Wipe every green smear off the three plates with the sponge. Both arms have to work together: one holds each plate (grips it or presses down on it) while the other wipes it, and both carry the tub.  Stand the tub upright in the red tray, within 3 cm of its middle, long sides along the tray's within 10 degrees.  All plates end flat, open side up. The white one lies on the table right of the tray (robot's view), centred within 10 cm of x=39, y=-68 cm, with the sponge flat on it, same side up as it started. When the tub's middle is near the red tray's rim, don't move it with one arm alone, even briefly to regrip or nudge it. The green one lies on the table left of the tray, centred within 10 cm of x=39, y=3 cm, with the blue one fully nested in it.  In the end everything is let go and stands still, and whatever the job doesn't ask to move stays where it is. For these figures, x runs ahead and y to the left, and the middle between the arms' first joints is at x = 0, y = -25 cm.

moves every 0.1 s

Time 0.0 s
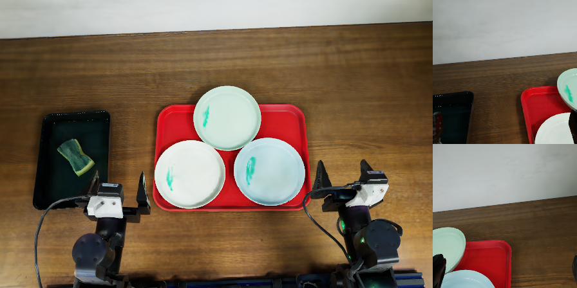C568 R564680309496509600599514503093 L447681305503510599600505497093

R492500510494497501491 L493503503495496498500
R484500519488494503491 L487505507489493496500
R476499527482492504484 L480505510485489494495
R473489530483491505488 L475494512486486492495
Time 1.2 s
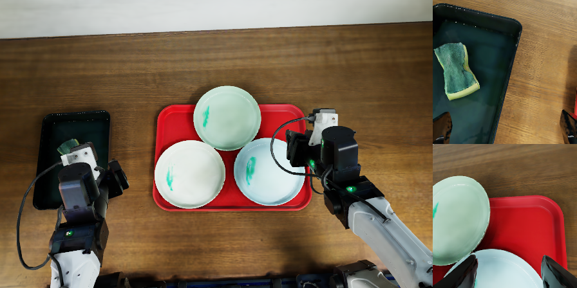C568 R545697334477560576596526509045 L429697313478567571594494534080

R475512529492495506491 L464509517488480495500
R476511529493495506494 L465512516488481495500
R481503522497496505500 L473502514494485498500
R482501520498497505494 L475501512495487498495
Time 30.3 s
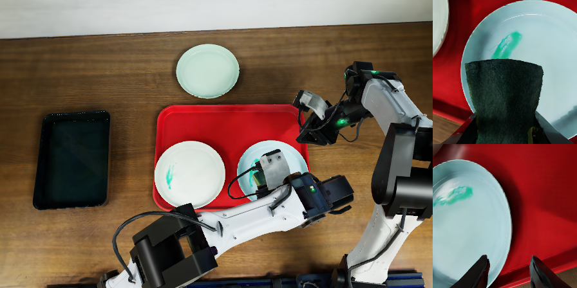C568 R551712336442581495542536583031 L529706303483587547593499536036

hold
hold
R495509500
R490518499
R486524497
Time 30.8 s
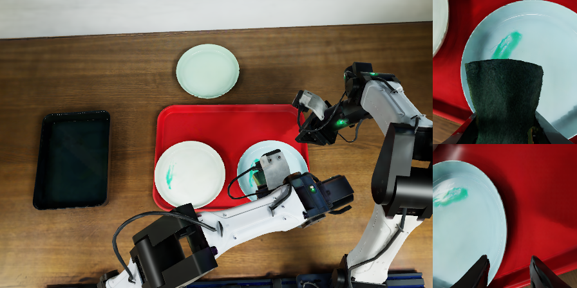C568 R551714337442581497543533584031 L529706303483587547593499536036

R484525493496501501500
R484524493495501501500
R486522493494501501500
R488522493494501500500
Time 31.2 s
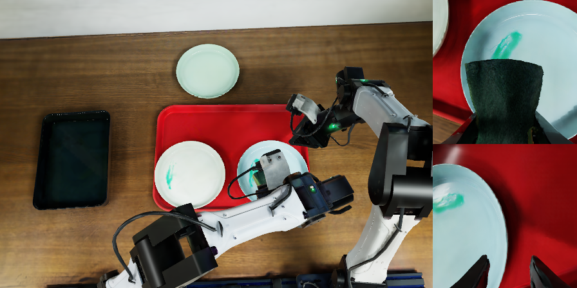C568 R547717337441581498543533584031 L529706303483587547593499536036

R489523493494501500500
R490524492494500500500
R490524492494500500500
R490524493494500500500
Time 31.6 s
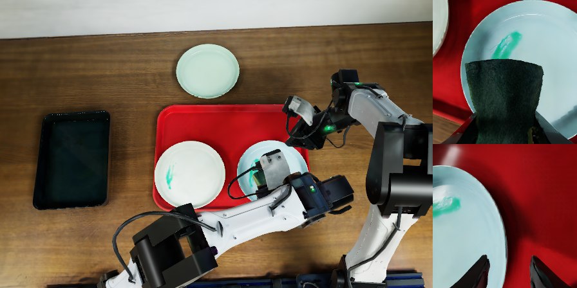C568 R546719337442581498543532584031 L529706303483587547593499536036

R491523492494500500500
R493520492494501500500
R494518492494501500500
R495516493494500500500
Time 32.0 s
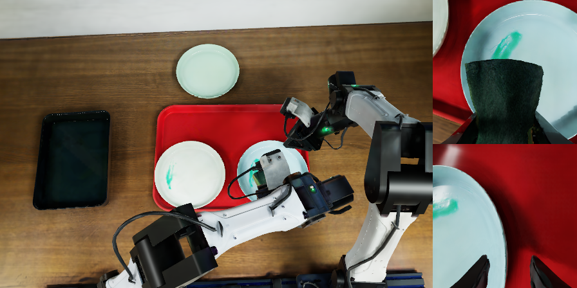C568 R545721337441581498543533584031 L529706303483587547593499536036

R495516493494500500500
R495516493495500500500
R495515494495500500500
R496512494496500500500
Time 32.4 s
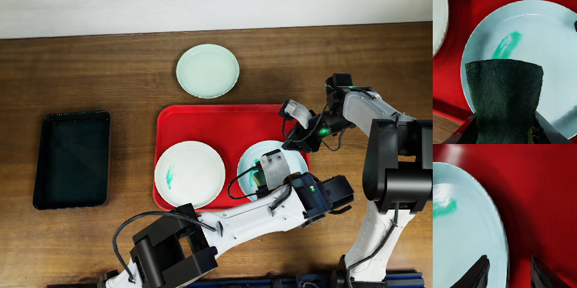C568 R544723336441581496543536583031 L529706303483587547593499536036

R498507496
R499503499
hold
hold
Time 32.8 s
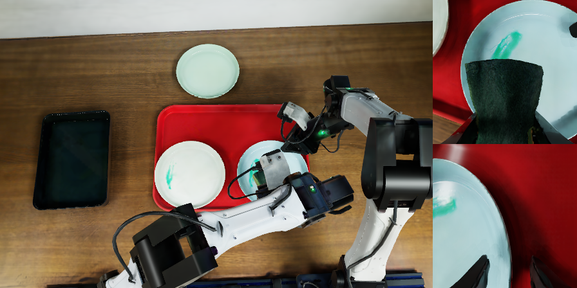C568 R543725335441581494543537582031 L529706303483587546593499536036

hold
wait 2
R500500500500500500470 L498506508
R500500500500500500470 L496512517
R500500500500500500490 L493518524
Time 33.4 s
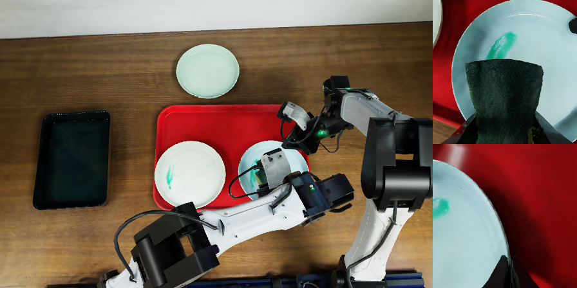C568 R543725335441580494543537582004 L530708305485587547593497536036

L488523529499501503490
L485528526498502504490
L484533521498502505490
L483536510497502505490
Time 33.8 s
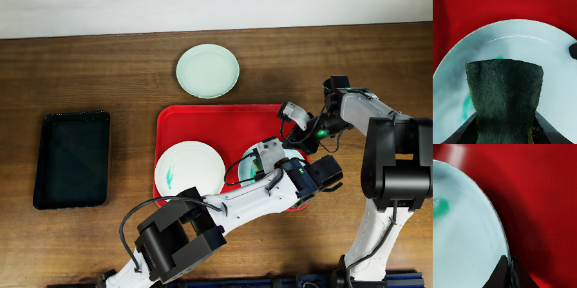C568 R543725335441580494543537582004 L530715314486587548593495536036

L483538503497502505490
L485533498497502505490
L486527497498501505490
L487518498498501504490
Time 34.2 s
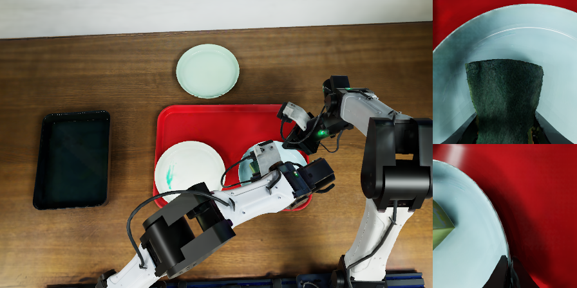C568 R543725335442581494543537582004 L529722315486587547594496535036

L487513498498500504490
L488511503498505504490
L490511508498510504490
L489510509498513504490
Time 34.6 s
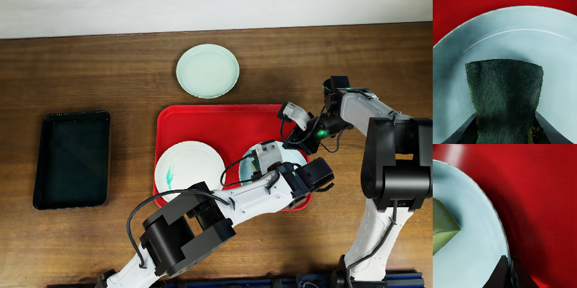C568 R544725335442581494543537582004 L530723316489586549595496530036

L488509507498514505490
L486509504497514505490
L486509503497515505490
L486508503497515505490
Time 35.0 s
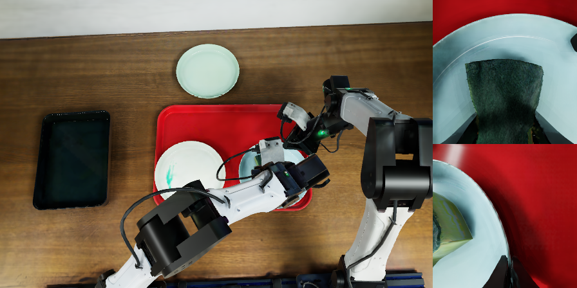C568 R544725335442581494543537582004 L531723318496586551599495515036

L485508503497515505490
L485508502497515505490
L485508502497515505490
L485508502497515506490
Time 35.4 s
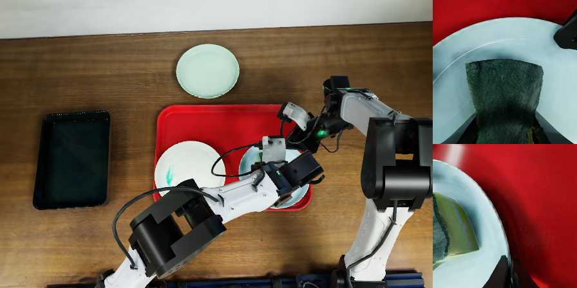C568 R544725335442581494543537582004 L532724320504586551600495500036

L485508502498515506490
L485508502498515505490
L485507502498515505490
L485507502498515505490
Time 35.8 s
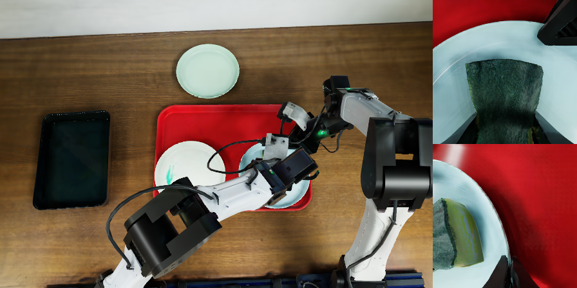C568 R544725335442581495543536582004 L533724321511586550599495486036

L486507502498515506490
L486507502499515505490
L487507502499515505490
L487507501499516505490
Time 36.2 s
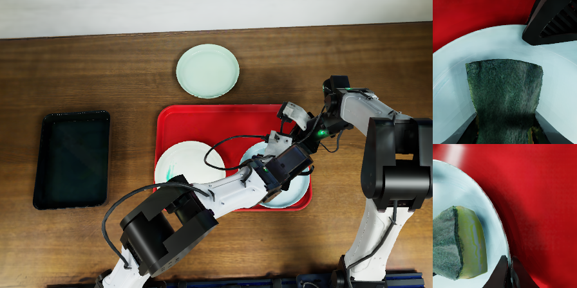C568 R543725335442581495543536582004 L534724322518586548596496471036

L488507501499516505490
L479507497499507504490
L471507492498498504490
L470507491498491504490
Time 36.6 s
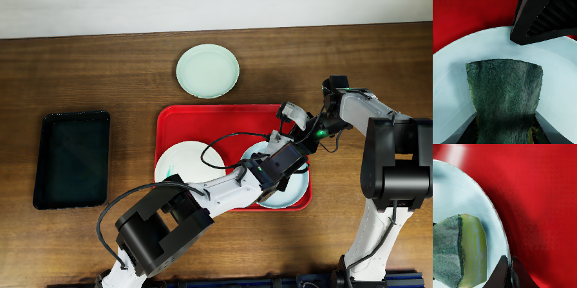C568 R543725335441581494542537583004 L534723321522585547593496464036

L471508491498486505490
R503500501 L474508492498484504490
R503501501 L475508491498483505490
R503500501 L477508489498483505490
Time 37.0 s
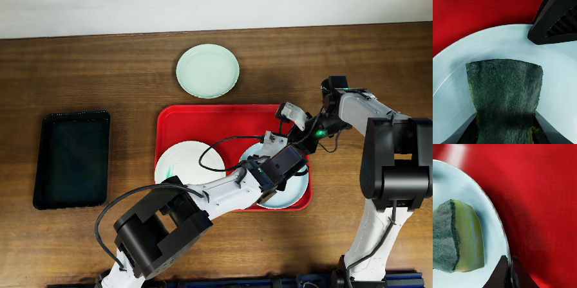C568 R542725335441581494542537583004 L531723321517586549597495476036

R503500501 L479508489498482505490
R502500501 L480508490499482504490
L484508490499483503490
L488509490499483502490
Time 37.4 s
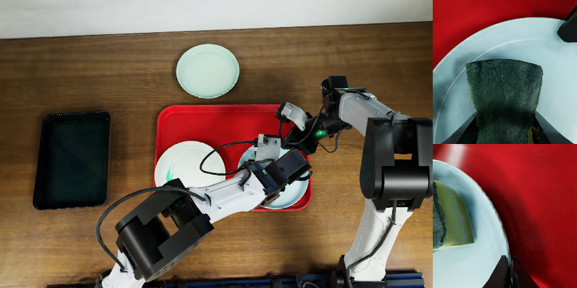C568 R542725335441581494542536583004 L528723319506586550600497492036

L491509490498483502490
L493509490499484501490
L494509489499484501490
L495509488499484501490
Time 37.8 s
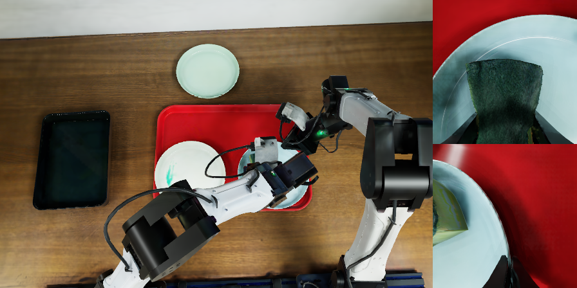C568 R543725335441581494542536583004 L526723318497586551600499508036

L497510489498484500490
L498510489498484500490
L499510488498484499490
L500510487498484499490
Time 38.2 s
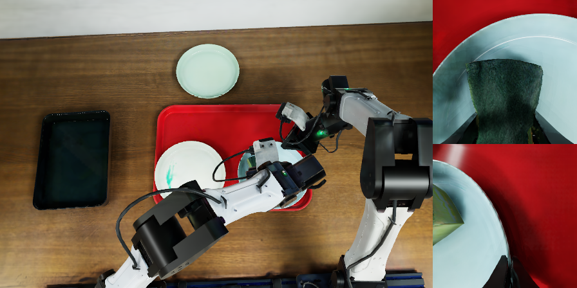C568 R543725335441581494542536583004 L526723317489586550597499523036

L500509487498483499490
L507507493498488499490
L514506499499492499490
L516498502499496497490
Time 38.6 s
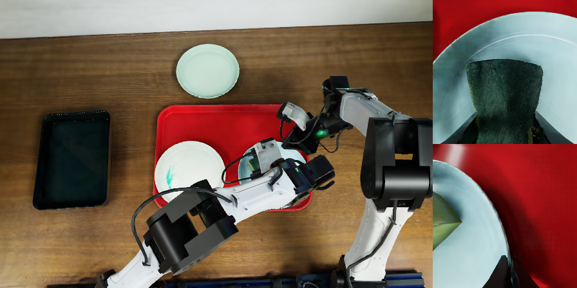C568 R543725335442581494543537582004 L529723317483586547594500534036

L517490502500498496490
L513480500500500496490
L509472500501500497490
L502469497
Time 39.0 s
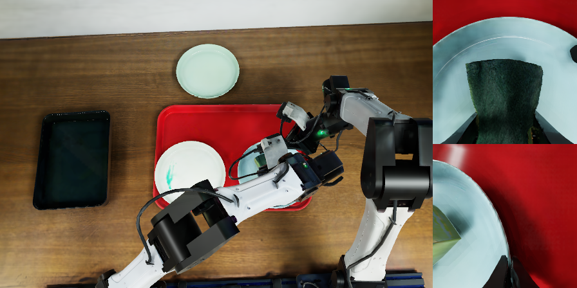C568 R543725335441580494543537582004 L532719317483587546594499535036

L498465496501500498490
L489462491501500498490
L484457488502500496490
L476458484502500496490
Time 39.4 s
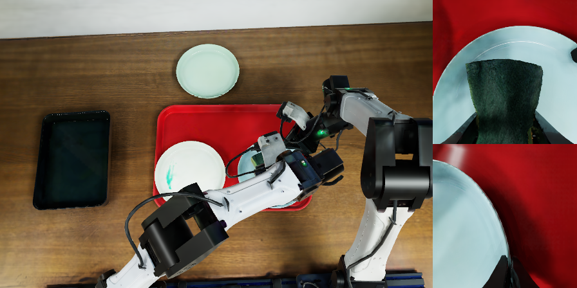C568 R543725335441580495543537582004 L528711315483587546594500535036

L468467479
R502493507503499499497 L466474478
R502486514505499499497 L466475478500500501490
R501477512505499499498 L467473479
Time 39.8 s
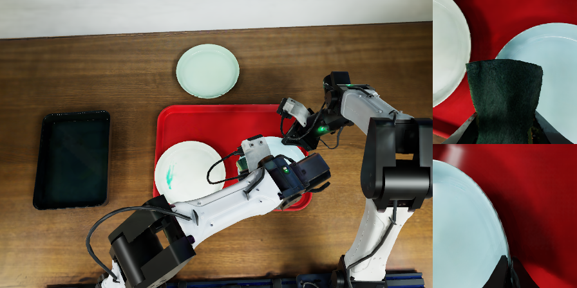C568 R543722338441581496543535583004 L518703309482587545594501535036

R501472506503500499498 L468472480
R501469498501500499498 L468472480
R501465496501500499498 L468473480
R501466494 L470477481
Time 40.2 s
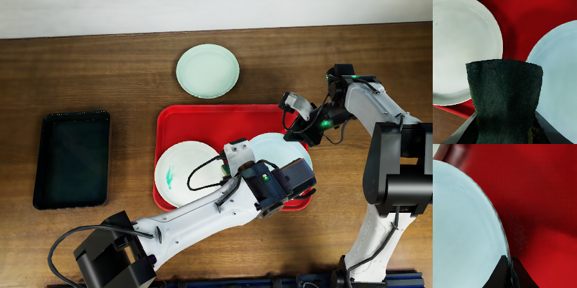C568 R543714336441580494543538582004 L509695304483587546594500535036

R501469493501500499498 L473480483
R501479496 L481488487
R501487500 L488493491
R501493501 L491498494
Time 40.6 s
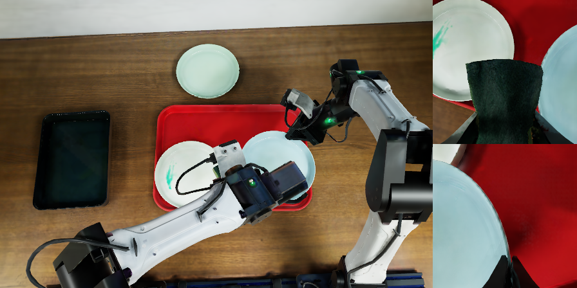C568 R543709335441580494543538582004 L506691302484587546594499535036

R502494500 L491499494
R502495500 L492499494
R501494500 L492498495
R501495500 L494497496
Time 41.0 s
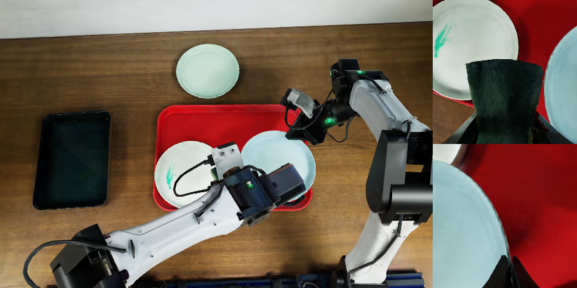C568 R543708335441581494543537582004 L504691301483587546594500535036

R501496500 L496497498
L498499499
hold
hold
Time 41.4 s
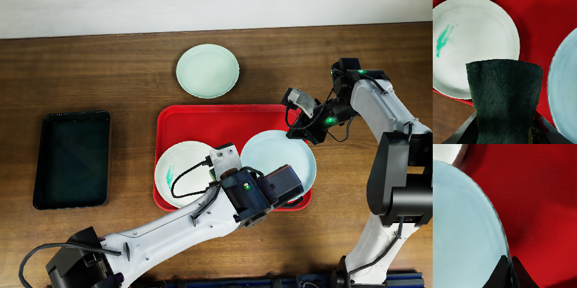C568 R543707335441581495543536583004 L504690300484587546594499535036

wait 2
R495501509500506500498 L492507503
R490501518500513500498 L484514506
R484501526499520499498 L476519510500502500490
R480501526497524499498 L471519515500504501490
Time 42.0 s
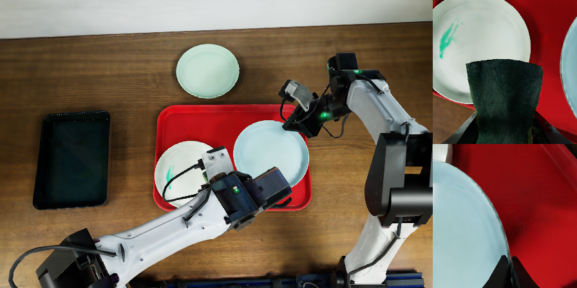C568 R540707343442581505552532579004 L498696301483587546594499535036

R480502525495527500498 L468516515500509502490
R482504524493528500498 L468515514499515502490
R484507522492529500498 L467512513498521502490
R484508523492530499498 L468511513498525503490
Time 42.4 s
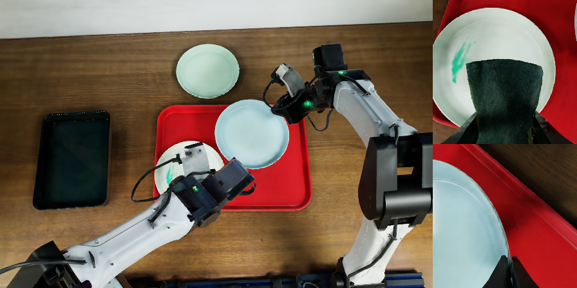C568 R534705353446581521570530564004 L487700306489586550597497526036

R484510525492530499498 L469511512497529504490
R484511526493530499498 L470513511497531504490
R485512530494530499498 L471513510496532504490
R486513534495530499498 L474513509496533503490
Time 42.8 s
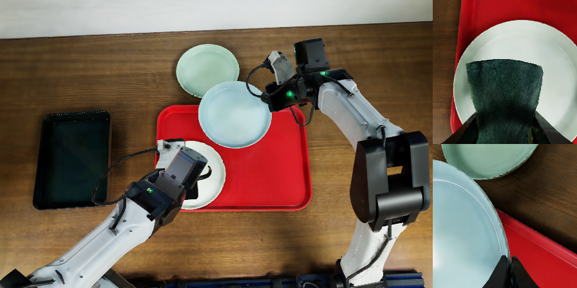C568 R527704362453581534585531543004 L474704310498586551600499505036

R487518534494531499498 L479511509497532502490
R487519534494531498498 L483510508498531501490
R487518535495531498498 L495506505499524500490
R487517536497531498498 L504502503500518499490
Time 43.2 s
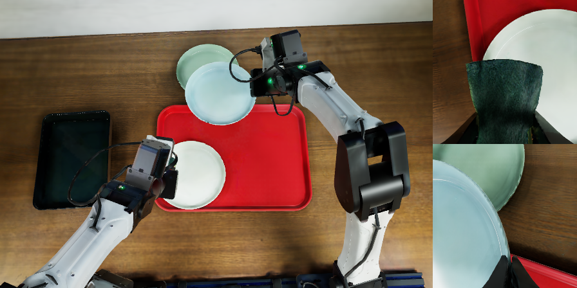C568 R521704372464583543593531518004 L466707312506588548599502483036

R489517536498531498498 L508499502500512497490
R490518536498531497498 L506498503501507497490
R490519535498531497498 L504498504501504497490
R491521534498531497498 L503498504501503497490
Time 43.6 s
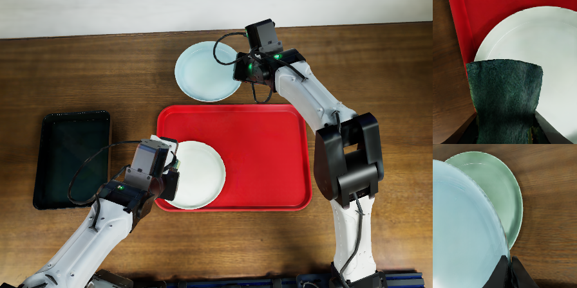C568 R515704383477583551595530493004 L467707312510587547597502477036

R496520524498524497498 L502499503500502497490
R500527518499519497498 L502499502
R503532514500514497498 L502499502
R502535513499512497498 L501499502
